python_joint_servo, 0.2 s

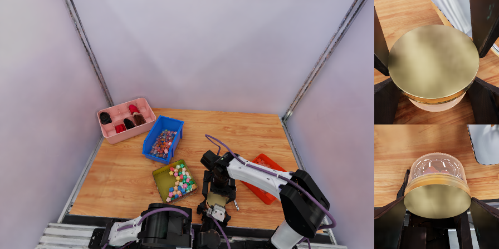R joints 45 99 66 -57 1 52, 177 -93 60, 0 -2 -100, -12 -99 2, 85. L joints -89 133 46 74 -70 -10, 164 -90 19, 95 -32 -8, -32 -95 -3, 82. Camera -92 31 849, 66 3 -75, 7 -100 2
right.servo_j([0.785, 1.733, 1.148, -0.995, 0.009, 0.908])
right.gripper.move(0.085)
left.servo_j([-1.549, 2.315, 0.803, 1.290, -1.220, -0.169])
left.gripper.move(0.082)

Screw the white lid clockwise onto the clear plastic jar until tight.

right.servo_j([0.767, 1.700, 1.115, -0.973, -0.002, 1.114])
right.gripper.move(0.079)
left.servo_j([-1.553, 2.315, 0.807, 1.275, -1.250, -0.178])
left.gripper.move(0.050)
